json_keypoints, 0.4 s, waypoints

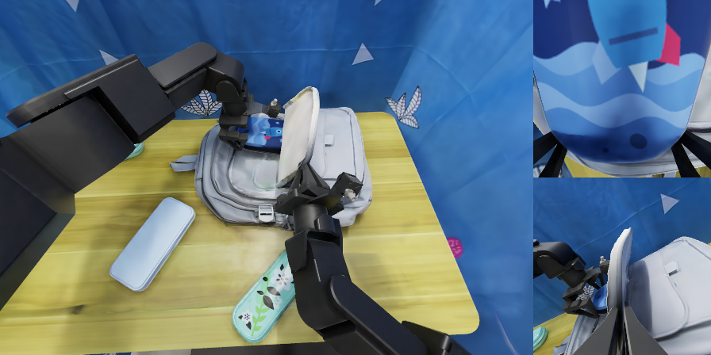R 459 -43 180, 100 3 -5, 0 -88 -48, 5. L 639 99 67, 0 -4 -100, -100 8 0, 94. Base. Camera 217 24 558, 50 1 -87, 1 -100 -1
{"right": {"points": [339.0, -45.9, 185.9, 458.9, -31.6, 185.8, 458.8, -53.5, 173.7]}, "left": {"points": [638.8, 103.9, 187.3, 581.8, 103.8, 67.2, 695.8, 94.2, 67.6]}, "base": [0.0, 0.0, 0.000]}

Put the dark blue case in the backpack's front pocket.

{"right": {"points": [339.2, -46.0, 185.8, 459.0, -34.0, 184.4, 458.9, -51.5, 174.7]}, "left": {"points": [638.7, 103.5, 187.3, 579.0, 103.7, 67.2, 698.6, 93.7, 67.7]}}
